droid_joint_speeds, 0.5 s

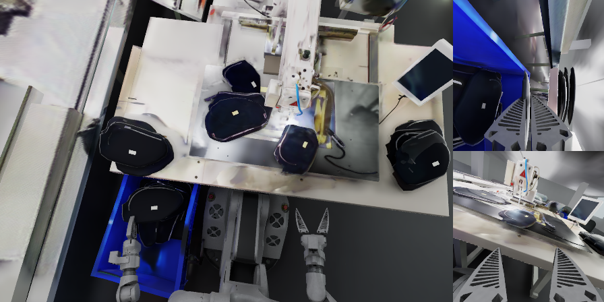R joints -167 -45 24 -166 25 -21 -34, 373 -258 502, 94 1 -34, 13 -94 33, 119. L joints 144 -6 -57 -114 -125 38 1, 208 590 370, 89 28 -35, 33 12 94, 8. Camera 289 110 1719, 24 5 -97, 15 -99 -1

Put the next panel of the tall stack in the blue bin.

[0.00, 0.00, 0.00, 0.00, 0.00, 0.00, 0.00, 0.01, -0.13, 0.04, 0.17, 0.23, 0.28, -0.09, -0.18, 1.00]
